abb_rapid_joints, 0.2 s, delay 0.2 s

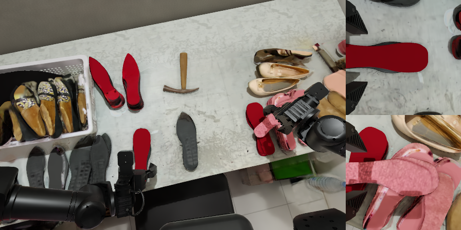R joints -26 -92 49 -130 -159 -17 -69, 329 -405 108, 8 -12 -99, -87 -50 -1, 71. L joints 74 123 23 -154 114 -18 67, 237 153 70, 31 -4 -95, -13 -99 0, 85. Camera 218 22 958, 23 -4 -97, -15 -99 0
T_ROB_R: MoveAbsJ [-25.7,-92.4,48.7,-130.4,-158.6,-17.4,-68.7], vmax, fine, tool0;
T_ROB_R: g_MoveTo 70.6;
T_ROB_L: MoveAbsJ [73.8,122.6,22.9,-154.1,114.1,-17.6,66.7], vmax, fine, tool0;
T_ROB_L: g_MoveTo 84.6;

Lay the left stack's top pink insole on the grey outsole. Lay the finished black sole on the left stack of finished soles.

T_ROB_R: MoveAbsJ [-23.5,-88.6,51.1,-126.9,-154.9,-17.9,-66.7], vmax, fine, tool0;
T_ROB_R: g_MoveTo 71.7;
T_ROB_L: MoveAbsJ [82.0,126.1,23.2,-147.3,110.1,-21.2,63.8], vmax, fine, tool0;
